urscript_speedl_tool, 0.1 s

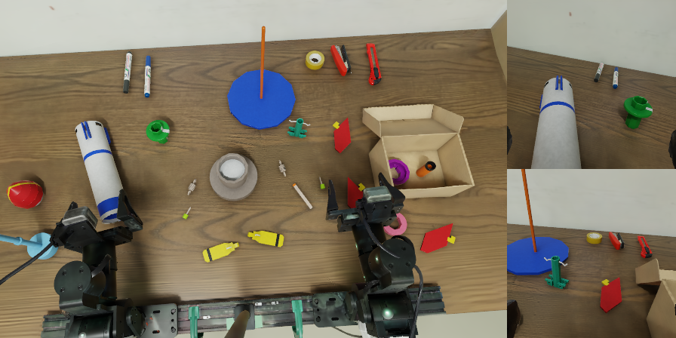R 209 653 205, -11 12 99, 99 -10 12, 97. L -318 657 168, -22 11 97, 97 -10 23, 97. Camera 835, 0 94 34, 100 0 0

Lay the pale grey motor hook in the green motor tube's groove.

speedl(in_tool([0.033, -0.034, -0.001, 0.18, -0.16, -0.09]), a=5) # right
rq_move(69) # right
speedl(in_tool([0.075, 0.018, -0.002, 0.00, -0.11, -0.16]), a=5) # left
rq_move(50) # left
